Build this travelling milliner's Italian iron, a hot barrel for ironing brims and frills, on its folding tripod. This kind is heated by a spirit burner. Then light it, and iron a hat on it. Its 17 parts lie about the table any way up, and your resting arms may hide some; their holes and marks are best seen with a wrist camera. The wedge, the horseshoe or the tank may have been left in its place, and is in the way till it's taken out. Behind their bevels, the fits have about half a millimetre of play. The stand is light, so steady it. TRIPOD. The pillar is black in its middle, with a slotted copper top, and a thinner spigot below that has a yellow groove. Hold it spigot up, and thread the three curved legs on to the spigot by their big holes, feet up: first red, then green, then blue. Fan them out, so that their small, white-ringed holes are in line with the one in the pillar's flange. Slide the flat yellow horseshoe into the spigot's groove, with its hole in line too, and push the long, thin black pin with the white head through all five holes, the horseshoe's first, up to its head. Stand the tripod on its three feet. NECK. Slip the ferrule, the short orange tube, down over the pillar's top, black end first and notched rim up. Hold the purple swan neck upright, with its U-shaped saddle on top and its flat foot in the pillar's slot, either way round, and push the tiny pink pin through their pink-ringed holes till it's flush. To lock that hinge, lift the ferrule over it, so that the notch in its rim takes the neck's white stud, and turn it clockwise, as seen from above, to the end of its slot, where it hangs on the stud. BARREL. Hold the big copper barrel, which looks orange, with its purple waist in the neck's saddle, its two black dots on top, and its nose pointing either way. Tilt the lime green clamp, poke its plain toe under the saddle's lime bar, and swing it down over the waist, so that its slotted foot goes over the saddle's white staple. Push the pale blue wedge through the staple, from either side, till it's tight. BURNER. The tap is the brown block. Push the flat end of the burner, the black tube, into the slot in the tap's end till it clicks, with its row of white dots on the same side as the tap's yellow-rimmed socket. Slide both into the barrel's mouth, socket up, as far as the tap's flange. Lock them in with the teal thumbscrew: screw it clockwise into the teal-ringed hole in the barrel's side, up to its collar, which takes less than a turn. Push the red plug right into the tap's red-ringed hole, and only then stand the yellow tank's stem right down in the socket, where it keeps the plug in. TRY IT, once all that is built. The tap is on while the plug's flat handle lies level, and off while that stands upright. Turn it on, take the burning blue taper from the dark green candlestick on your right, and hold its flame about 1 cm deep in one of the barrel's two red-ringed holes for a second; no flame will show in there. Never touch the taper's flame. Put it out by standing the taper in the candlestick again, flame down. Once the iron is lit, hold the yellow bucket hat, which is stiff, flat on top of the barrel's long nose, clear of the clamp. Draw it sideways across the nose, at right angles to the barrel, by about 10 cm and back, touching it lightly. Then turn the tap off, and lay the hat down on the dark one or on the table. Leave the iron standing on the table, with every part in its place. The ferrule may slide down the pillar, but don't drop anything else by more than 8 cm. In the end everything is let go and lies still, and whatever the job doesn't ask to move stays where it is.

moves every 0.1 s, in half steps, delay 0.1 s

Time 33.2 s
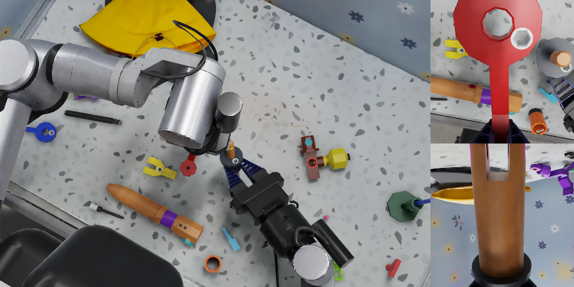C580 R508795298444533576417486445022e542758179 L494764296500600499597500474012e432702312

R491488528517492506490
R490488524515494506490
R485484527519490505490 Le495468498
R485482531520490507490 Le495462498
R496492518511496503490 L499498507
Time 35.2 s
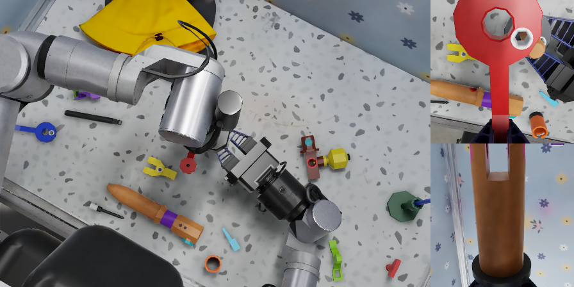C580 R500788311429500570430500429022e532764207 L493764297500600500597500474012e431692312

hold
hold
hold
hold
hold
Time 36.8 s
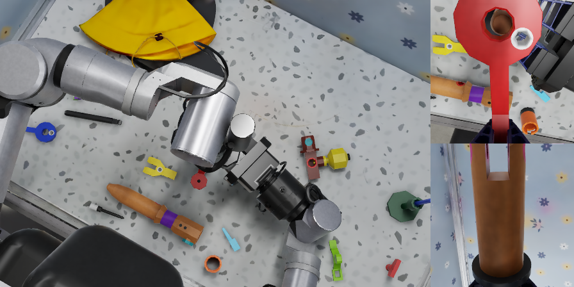C580 R500788311429500570430500429022e532764207 L498767290500600500597500474012e437692309

L504504495
hold
hold
hold
L500506500
L500510500
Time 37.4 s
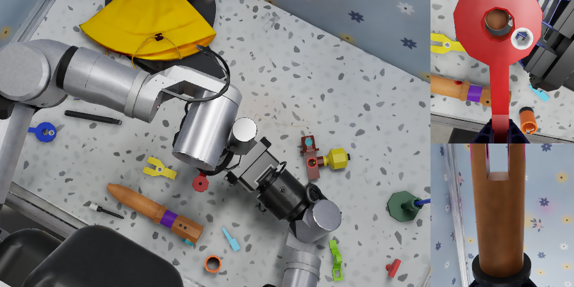C580 R500788311429500570430500429022e532764207 L499767290500600500597500474012e438692309

L499512498
L499514498
L499516498
L498514497
L500514496
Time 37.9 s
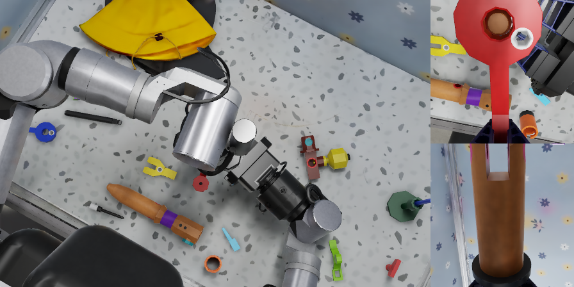C580 R500788311429500571429500429022e532764207 L499770290500600501597500474012e438693309

L500514496
L500514496
L500514496
L500514496
L501512497
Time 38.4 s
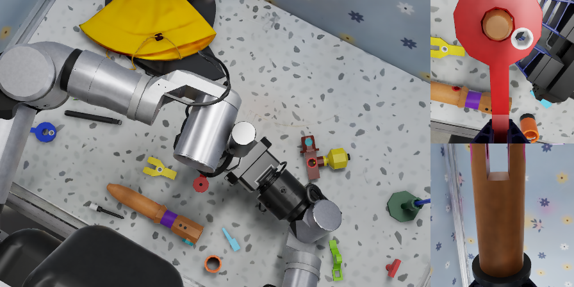C580 R500788311429500570430500429022e532764207 L499773290500600501597500474012e438695309

L501514497
L500514496
L500514496
L501514497
L501514497
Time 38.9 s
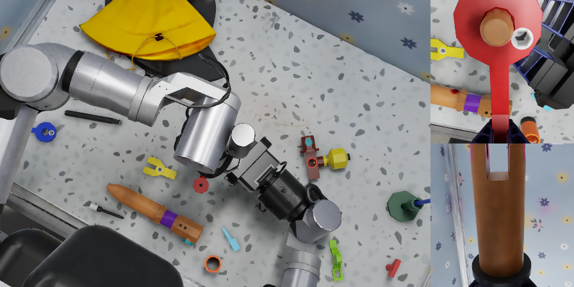C580 R500788311429500570430500429022e532764207 L499776290500600501597500474012e438696310

L500512496
L500512496
L501514497
L501514497
L501514497
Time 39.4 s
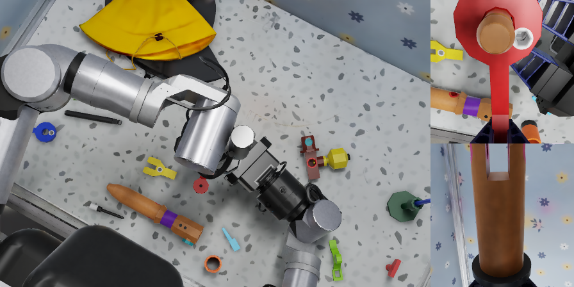C580 R500788311429500570430500429022e532764207 L499779290500600501597500474012e438698310

L501514497
L500512496
L500508496
L501504497
L501504497
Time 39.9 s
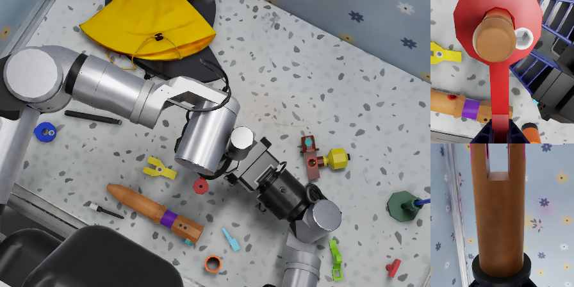C580 R500788311429500570430500429022e532764207 L499781290500600501597500474012e439699310

L501502497
L501502497
L501502497
L500500500
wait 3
L500500500500500500516
L500500500500500500516
L500500500500500500512
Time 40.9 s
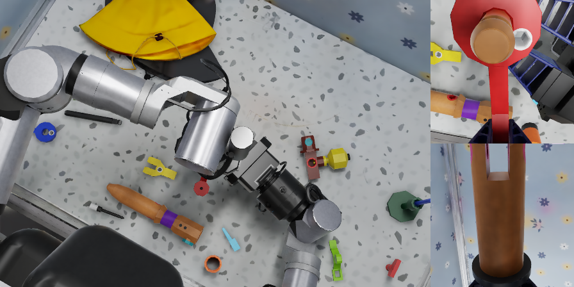C580 R500788311429500570430500429022e532764207 L499781290500600500597500474019e438699310

hold
hold
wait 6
L491454505
L484408509
L471438526503502498512
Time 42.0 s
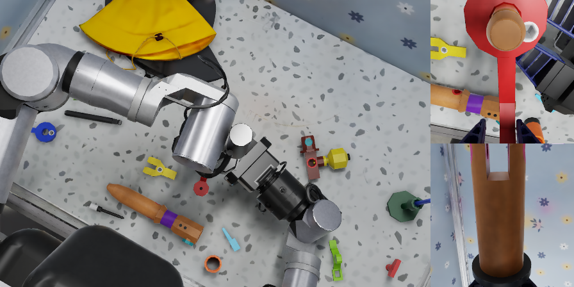C580 R500788311429500570430500429022e532764207 L497772291499600500597501474026e435697311

L452494534502506499512
L437520535500506500506
L456516525e456518516
L458516524498502501500e459520512
L449518528498504501500
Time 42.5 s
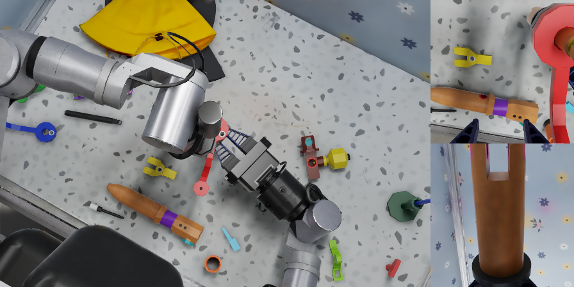C580 R500788311429500570430500429022e532764207 L486773298500600501596500471037e424695314

L439522539500504500500
L457516522
L455518523501502502500
L449520531500506500500
L438524537
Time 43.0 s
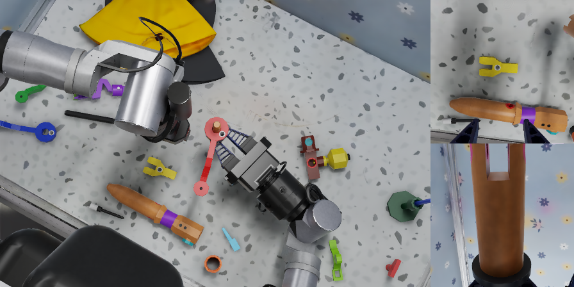C580 R500788311429500570430500429022e532764207 L474777306501600501594500467037e412697316

L456518525
L457518522501504502500
L448522529500506500500
L437526535500504500500e443518493
L456520525e460516495
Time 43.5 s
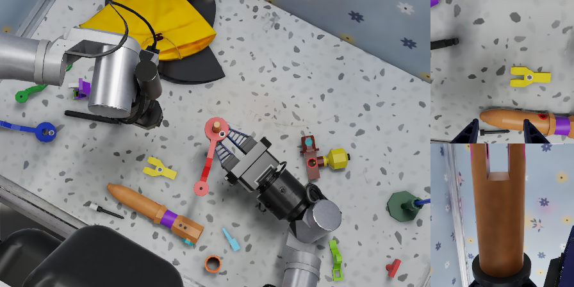C580 R500788311429500570430500429022e532764207 L461782314501600501593500463037e399698315

L460518523498502501500
L451520532500506500500
L438526537501504502500
L456520525
L458520524500502500500
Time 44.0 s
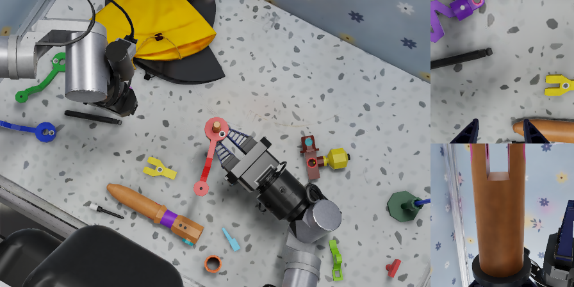C580 R500788311429500570430500429022e532764207 L449787321500600501591500459037e388699313

L449524531500504500500
L437528538499502503500
L459520525
L456522525500502500500
L449526531500506500500e470512487
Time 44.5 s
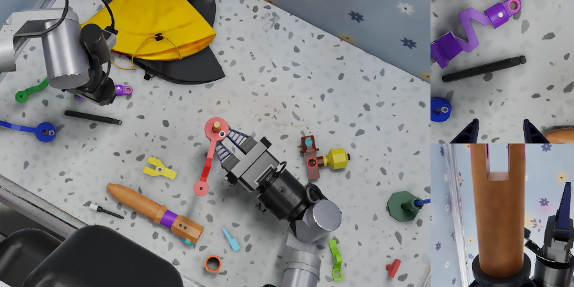C580 R500788311429500570430500429022e532764207 L438792329501600501589500455037e382700311

L436530536499504503500e470514487
L461520524
L459520525500502500500
L451526532499506498500
L438530537500504500500
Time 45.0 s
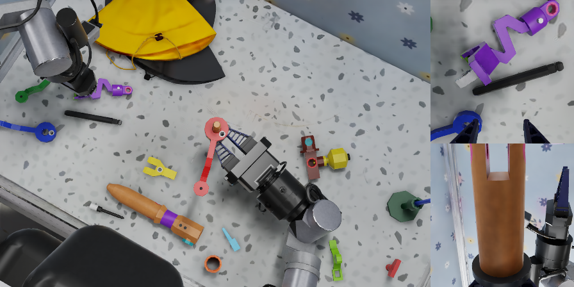C580 R500788311429500570430500429022e532764207 L426798336501600500586499450037e376702308

L456522525
L458524524501502502500
L452530529500506500500
L443536530498504501500
L458526524498502501500
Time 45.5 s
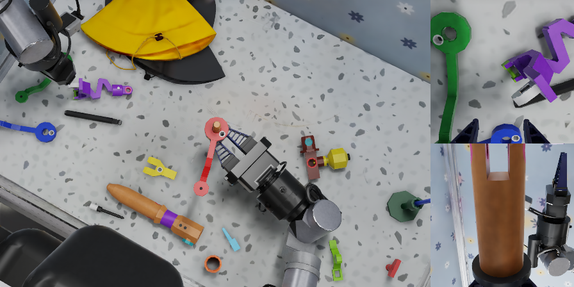C580 R500788311429500570430500429022e532764207 L414805345501600501584499445037e374704307

L467522519500502500500
L471522518500504500500
L471522514
L477518513500502500500
L480514509
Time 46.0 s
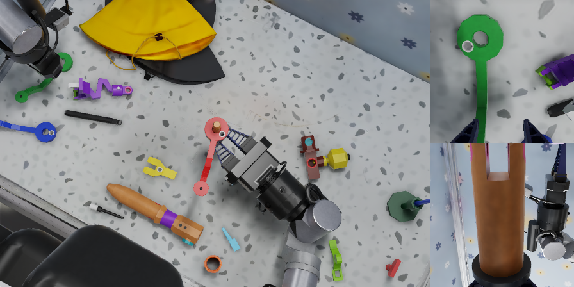C580 R500788311429500570430500429022e532764207 L406810350501600500582499442037e374707307

L485512506500502500500
L489510504
L489510504
L490508506
L490508506498502501500
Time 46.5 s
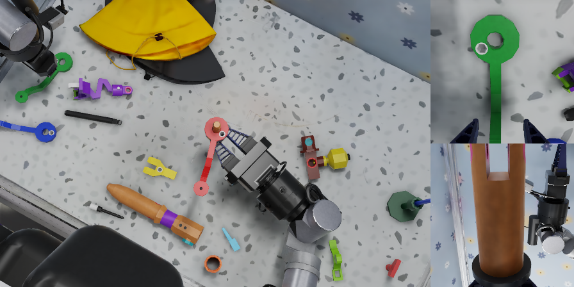C580 R500788311429500570430500429022e532764207 L403813352501600500581499441037e374708307

L491508505
L494506501
L496502497
hold
hold
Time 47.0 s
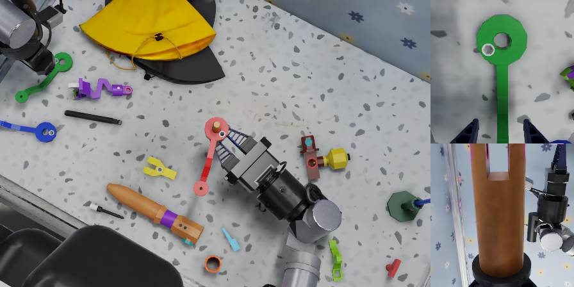C580 R500788311429500570430500429022e532764207 L402814352501600500580499440037e375710307

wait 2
L500526500
L500548500
L500550496
L498528501
L498522501
L497524502
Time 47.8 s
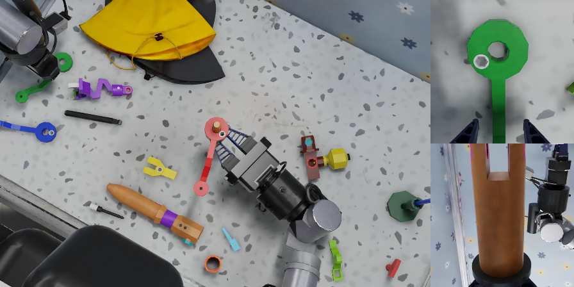C580 R500788311429500570430500429022e532764207 L402823353501600500580499441037e378715308

L497526499
L498520501
L498516501
L497514499
L497514499
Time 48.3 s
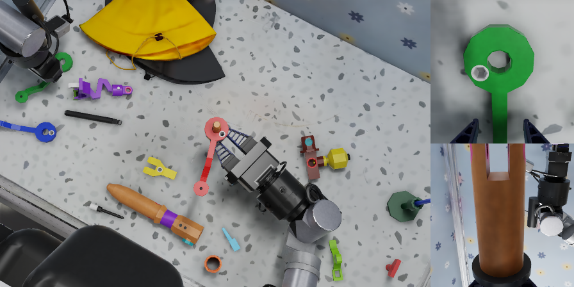C580 R500788311429500570430500429022e532764207 L402827353501600500581499441037e379718308

L498514501
L500514500
L500510500
L497504499501500502463
L498502501501500502463
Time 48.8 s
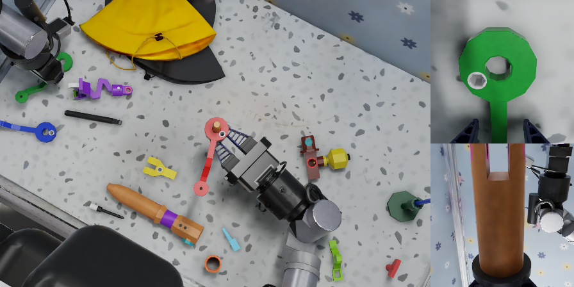C580 R500788311429500570430500429022e532764207 L402830352501600500581499441030e380720308

L500500500501500502478
L500500500500500500490
L500500500500502500490
L498500501500500500490
hold
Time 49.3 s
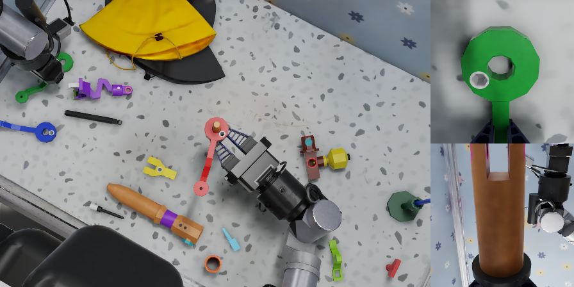C580 R500788311429500570430500429022e532764207 L402830352500600500580500441012e380719308

hold
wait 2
L503452498500498500490
L505404497
L532390496502486499490
L558404481502472499490
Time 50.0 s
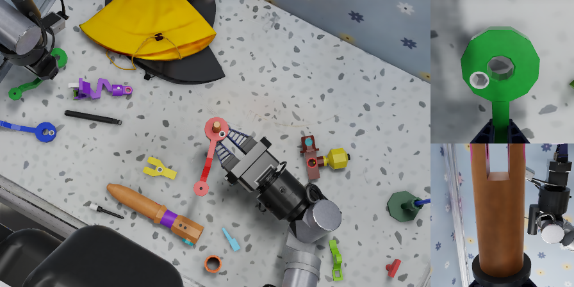C580 R500788311429500570430500429022e532764207 L402818351499600500583500445012e376712308

L569416475502468499490
L567422476502466499490
L569426475501466497490
L567428476503466498490
L567432476502466499490e506488503
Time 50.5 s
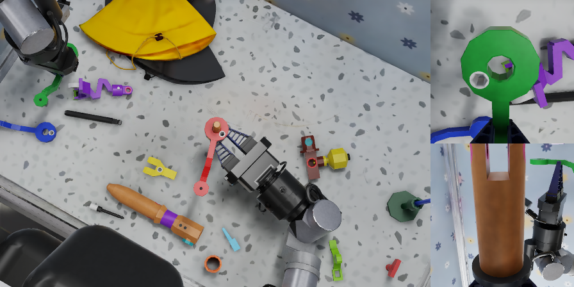C580 R500788311429500570430500429022e532764207 L418798344500600500597500476012e375702308

L566434474502466499490e512494505
L568442473501464497490
L568444473502466499490
L570448474502466499490
L569450472501466497490
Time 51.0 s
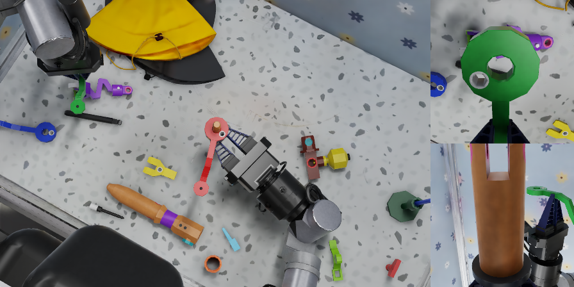C580 R500788311429500570430500429022e532764207 L434783337499600500599501512012e379699310

L563454474501468497490
L561458477502468499490
L542472485502480499490
L543472483502480499490
L552468478500468500490
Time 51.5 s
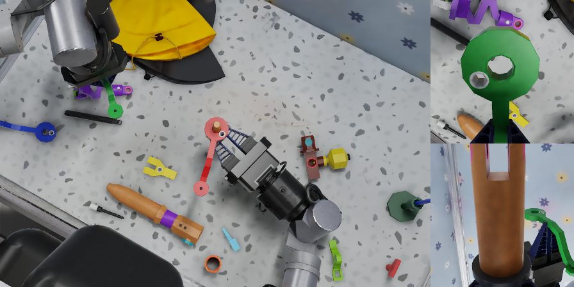C580 R500788311429500570430500429022e532764207 L448774331500600501591500540012e387698313

L545474482501482497490
L542476485502480499490
L552472478502468499490
L541478484502482499490
L540480485500480500490
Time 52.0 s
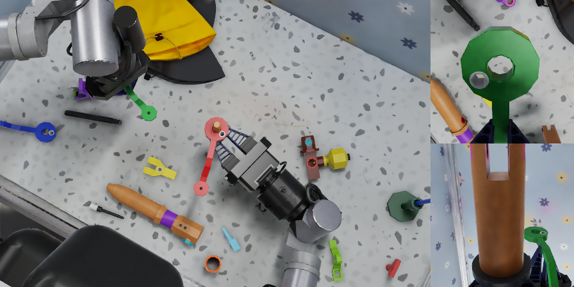C580 R500788311429500570430500429022e532764207 L461767325500600501578499562012e397696315

L553478477500466500490
L539484483502482499490
L537484484502480499490
L552482478500466500490
L540486485500482500490
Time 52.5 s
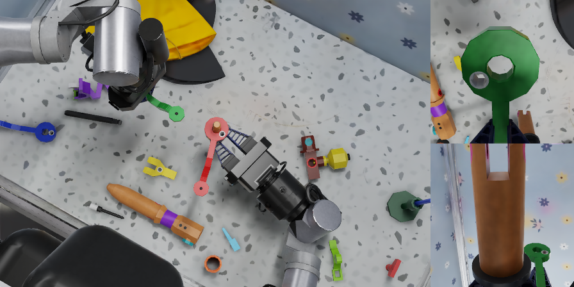C580 R500788311429500570430500429022e532764207 L471763321500600501561499580012e405695316

L536488487500480500490
L552486478500466500490e548480496
L566486470502466499490e561478493
L562488476503464501490
L563494474502464499490
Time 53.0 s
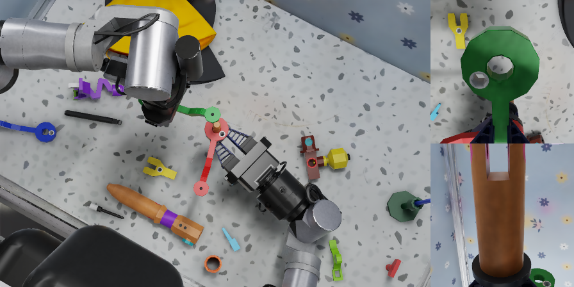C580 R500788311429500570430500429022e532764207 L485760315499600501536500593012e418693315

L564496475502462499490
L564502475502462499490
L564504475502464499490
L558506477500468500490
L549506481500472500490
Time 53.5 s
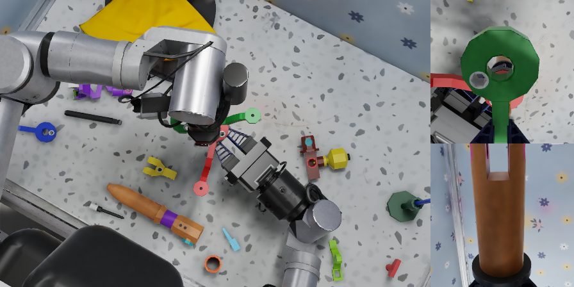C580 R500788311429500570430500429022e532764207 L503761306499600500498500600012e434693311

L539506487502476499490
L522502494502488499490
L518500495502490499490e516488488
L519502494502488499490e520488486
L521502493500490500490
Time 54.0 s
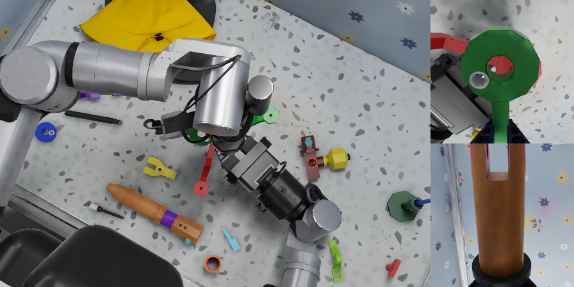C580 R500788311429500570430500429022e532764207 L509763304499600501484499599012e441692307

L516502496500490500490
L513500495500492500490
L513500495502494499490
L514500497502494499490
L512500498501494502490
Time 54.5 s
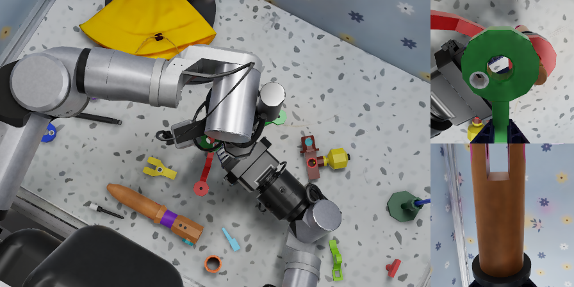C580 R500788311429500570430500429022e532764207 L512763302499600501476499597012e445692305

L511500499500494500490
L506498499
hold
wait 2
L503500517
L504502528
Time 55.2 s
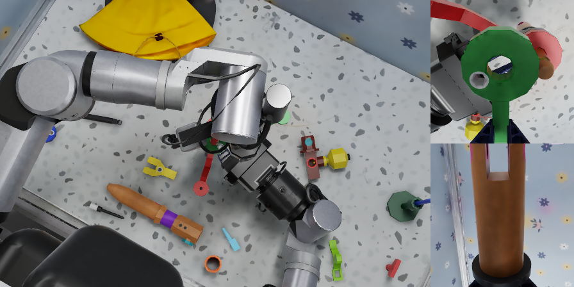C580 R500788311429500570430500429022e532764207 L514764302499600501474499596012e447692304

L503504530
L502506520
L500506516
L499508514
L500508516
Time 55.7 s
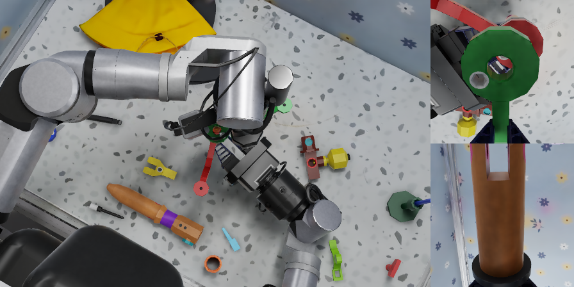C580 R500788311429500570430500429022e532764207 L515764308500600501474499596012e448693304

L501508513
L501508513
L500508512
L500508512
L499506507
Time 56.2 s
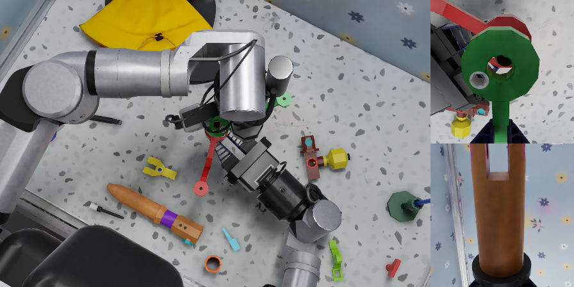C580 R500788311429500570430500429022e532764207 L515766311499600501473499596012e448694303

L499504503
hold
hold
L498506501
L500510500
L500512500
